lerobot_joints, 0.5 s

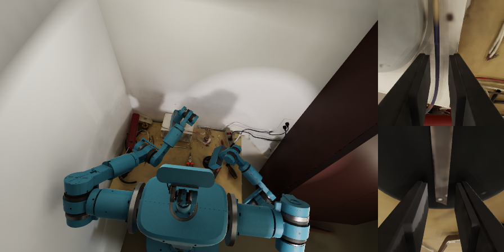R joints 127 -87 41 93 40 -89 -17, 430 -118 21, 12 44 -89, -96 27 0, 20. L joints -138 -116 -73 53 -156 103 64, 590 155 128, 20 29 -94, -98 0 -21, 13. Camera -153 -16 1260, 57 4 -82, 10 -99 3
{"right_j1.pos": 127.1, "right_j2.pos": -87.4, "right_j3.pos": 41.2, "right_j4.pos": 93.5, "right_j5.pos": 39.9, "right_j6.pos": -89.1, "right_j7.pos": -17.1, "right_grip.pos": 27, "left_j1.pos": -137.9, "left_j2.pos": -115.5, "left_j3.pos": -73.0, "left_j4.pos": 53.2, "left_j5.pos": -155.6, "left_j6.pos": 103.2, "left_j7.pos": 64.3, "left_grip.pos": 18}

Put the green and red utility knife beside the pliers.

{"right_j1.pos": 127.5, "right_j2.pos": -87.0, "right_j3.pos": 42.0, "right_j4.pos": 95.6, "right_j5.pos": 40.6, "right_j6.pos": -91.2, "right_j7.pos": -16.4, "right_grip.pos": 26, "left_j1.pos": -138.8, "left_j2.pos": -115.5, "left_j3.pos": -71.6, "left_j4.pos": 54.4, "left_j5.pos": -156.7, "left_j6.pos": 105.5, "left_j7.pos": 63.7, "left_grip.pos": 21}
